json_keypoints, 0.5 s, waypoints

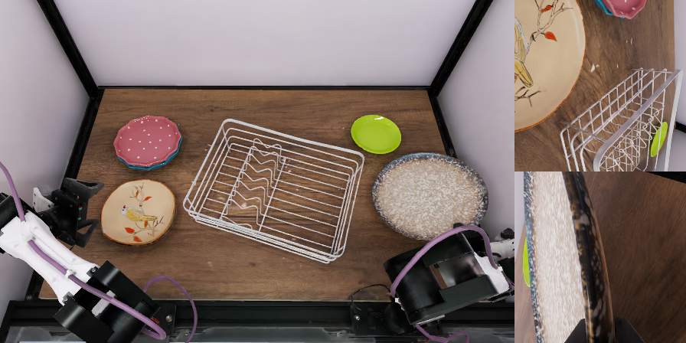R 195 -475 91, 89 -7 -46, -45 -36 -82, 9. L 201 366 208, 70 -35 -63, 57 -26 78, 87. Camera -178 7 935, 54 1 -84, 0 -100 -1
{"right": {"points": [88.4, -467.3, 146.4, 201.1, -470.2, 103.1, 188.3, -480.4, 79.7]}, "left": {"points": [117.2, 407.2, 283.3, 231.5, 351.9, 249.8, 170.4, 379.3, 166.5]}}

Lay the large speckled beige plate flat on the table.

{"right": {"points": [94.2, -450.0, 93.4, 205.3, -439.2, 48.2, 196.6, -442.3, 30.5]}, "left": {"points": [117.1, 407.3, 283.1, 231.7, 351.9, 249.8, 170.0, 379.6, 165.9]}}
